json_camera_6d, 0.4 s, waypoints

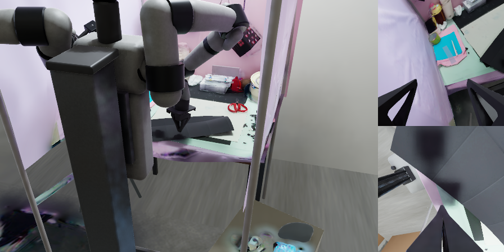R -37 12 1275, -9 89 44, 64 -29 71, 0. L -367 -256 1210, 21 15 97, 74 62 -26, 89. Camera 720, 0 -86 -52
{"right": {"position": [-0.037, 0.012, 1.275], "rotation": [-0.765, -0.348, 0.542, 0.638, -0.289, 0.714], "gripper": 0.000}, "left": {"position": [-0.367, -0.256, 1.210], "rotation": [0.642, -0.766, -0.018, 0.737, 0.624, -0.260], "gripper": 0.089}}

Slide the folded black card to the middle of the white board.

{"right": {"position": [-0.036, 0.030, 1.277], "rotation": [-0.775, -0.330, 0.539, 0.625, -0.275, 0.730], "gripper": 0.000}, "left": {"position": [-0.367, -0.256, 1.210], "rotation": [0.642, -0.766, -0.018, 0.737, 0.624, -0.260], "gripper": 0.089}}
